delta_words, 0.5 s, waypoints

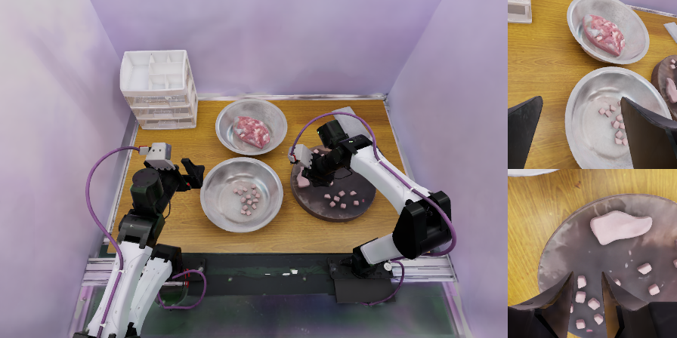R 205 832 436, -41 90 13, 20 -5 98, 29. L -195 717 417, 24 25 94, 94 -30 -16, 86. Camera 965, 0 87 50, 100 0 0

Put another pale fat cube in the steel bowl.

R right 48 down 49 near 22 tipnear 4 ccw 13 tipright 1 close 1 L right 0 tipaway 0
